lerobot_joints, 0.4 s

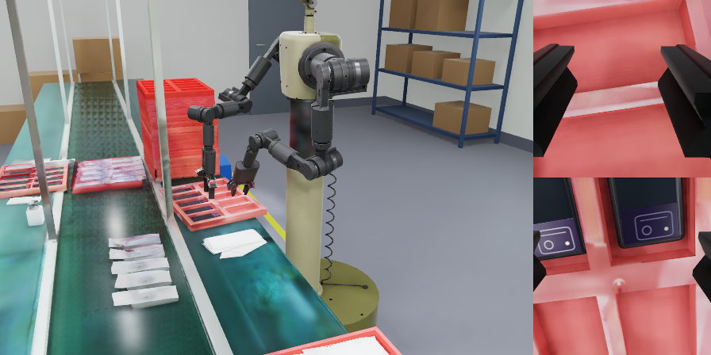R joints -51 103 48 -54 16 90 32, 457 -62 92, 3 1 -100, 17 -99 0, 70. L joints -84 -103 156 -90 2 65 18, 327 -86 85, 12 -57 -81, -98 -17 -3, 42. Torso joints 264. Base. Camera 541 1811 849, -16 -92 -34, -98 17 0
{"right_j1.pos": -50.9, "right_j2.pos": 103.5, "right_j3.pos": 47.9, "right_j4.pos": -54.0, "right_j5.pos": 15.9, "right_j6.pos": 90.4, "right_j7.pos": 31.7, "right_grip.pos": 91, "left_j1.pos": -84.5, "left_j2.pos": -103.2, "left_j3.pos": 155.5, "left_j4.pos": -90.3, "left_j5.pos": 1.6, "left_j6.pos": 65.2, "left_j7.pos": 17.9, "left_grip.pos": 55, "t1.pos": 264.2, "forward.pos": 0.0, "left.pos": 0.0, "turn_left.pos": 0.0}

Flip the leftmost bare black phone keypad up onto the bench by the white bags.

{"right_j1.pos": -50.9, "right_j2.pos": 103.5, "right_j3.pos": 47.9, "right_j4.pos": -54.0, "right_j5.pos": 15.9, "right_j6.pos": 90.4, "right_j7.pos": 31.7, "right_grip.pos": 92, "left_j1.pos": -84.5, "left_j2.pos": -103.2, "left_j3.pos": 155.6, "left_j4.pos": -90.3, "left_j5.pos": 1.6, "left_j6.pos": 65.2, "left_j7.pos": 17.9, "left_grip.pos": 54, "t1.pos": 264.2, "forward.pos": 2.2, "left.pos": 0.3, "turn_left.pos": 2.3}
